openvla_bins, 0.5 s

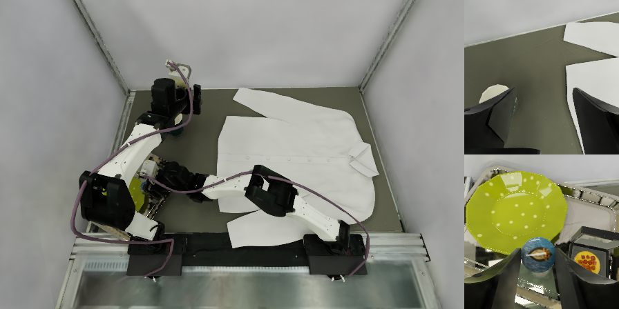R -312 115 932, -95 0 32, 16 -87 47, 43. L -150 -199 909, 26 -59 76, 96 21 -16, 73. Camera 949, -3 -50 -86

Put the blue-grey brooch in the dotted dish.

95 143 138 130 122 121 0 129 127 127 129 129 127 218
